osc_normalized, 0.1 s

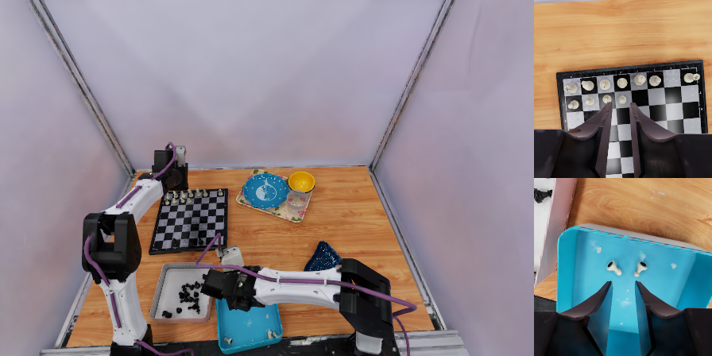R 147 47 75, 46 16 -87, 34 -94 1, 26. L 551 274 133, 75 -3 -66, -5 -100 -1, 20. Camera -108 -16 886, 67 -4 -74, -4 -100 1

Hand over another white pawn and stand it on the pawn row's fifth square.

[0.000, -0.007, -0.005, -0.002, -0.002, -0.024, 0.38, -0.003, 0.000, -0.003, 0.000, 0.000, 0.000, 0.54]
